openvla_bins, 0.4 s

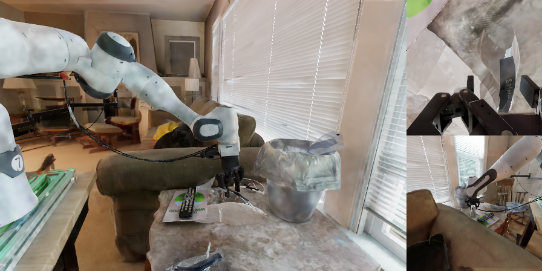R 119 231 807, 10 99 13, 75 -16 64, 60. Camera 483, 2 -97 -25

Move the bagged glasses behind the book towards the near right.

129 138 129 128 128 128 174
